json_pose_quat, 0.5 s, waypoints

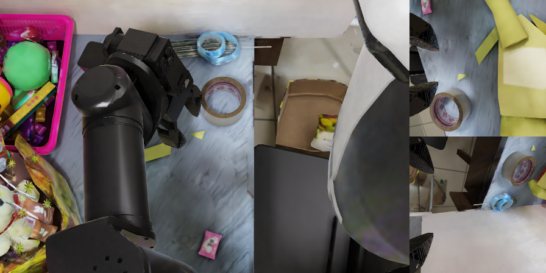R 23 -292 103, 69 -38 -62, 10 -80 59, 92. L 308 -82 110, -23 -2 -97, -18 -98 6, 50. Camera 203 253 967, 8 -35 -93, -98 -22 0
{"right": {"position": [0.023, -0.292, 0.103], "rotation": [0.274, 0.886, 0.161, 0.339], "gripper": 0.092}, "left": {"position": [0.308, -0.082, 0.110], "rotation": [0.021, 0.989, -0.092, -0.115], "gripper": 0.050}}

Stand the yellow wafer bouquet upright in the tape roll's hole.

{"right": {"rotation": [0.274, 0.885, 0.161, 0.339]}, "left": {"position": [0.333, -0.054, 0.112], "rotation": [-0.029, 0.964, -0.262, -0.036], "gripper": 0.056}}
